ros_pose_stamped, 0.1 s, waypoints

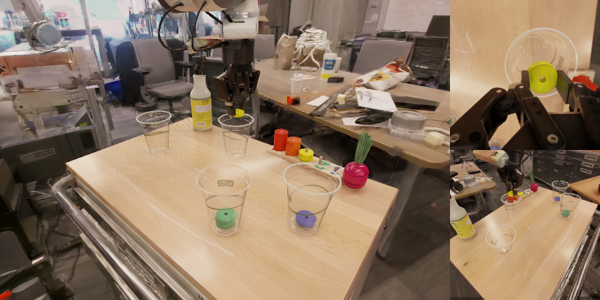R 688 71 138, -2 0 -100, 100 -7 -2, 36. Camera 216 -332 355, 64 61 -47, 68 -73 -2
pose: {position: {x: 0.6879, y: 0.0708, z: 0.1384}, orientation: {x: -0.732, y: -0.682, z: 0.008, w: 0.009}}
gripper: {position: 0.0359}

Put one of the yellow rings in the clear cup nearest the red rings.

pose: {position: {x: 0.6853, y: 0.0756, z: 0.1416}, orientation: {x: -0.736, y: -0.677, z: 0.002, w: -0.001}}
gripper: {position: 0.0282}
